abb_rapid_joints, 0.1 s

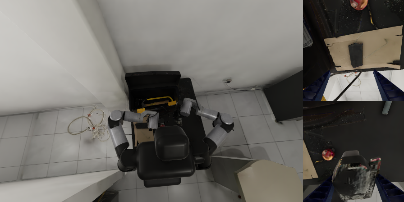R joints -60 -67 52 -121 -82 88 -22, 299 -190 218, 2 6 -100, -3 -100 -7, 70. L joints -84 42 -77 -122 71 92 84, 276 73 202, 12 8 -99, -99 12 -11, 85. Camera 49 56 1369, 35 -1 -94, -9 -100 -2
T_ROB_R: MoveAbsJ [-60.2,-66.9,51.6,-120.7,-81.7,88.0,-22.5], vmax, fine, tool0;
T_ROB_R: g_MoveTo 70.4;
T_ROB_L: MoveAbsJ [-83.7,41.6,-77.4,-122.4,71.1,91.7,84.3], vmax, fine, tool0;
T_ROB_L: g_MoveTo 84.8;

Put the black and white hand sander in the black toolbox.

T_ROB_R: MoveAbsJ [-63.2,-65.6,50.0,-119.9,-82.3,89.0,-18.6], vmax, fine, tool0;
T_ROB_R: g_MoveTo 29.2;
T_ROB_L: MoveAbsJ [-81.6,42.7,-81.2,-125.0,68.3,89.5,81.7], vmax, fine, tool0;
T_ROB_L: g_MoveTo 85.9;
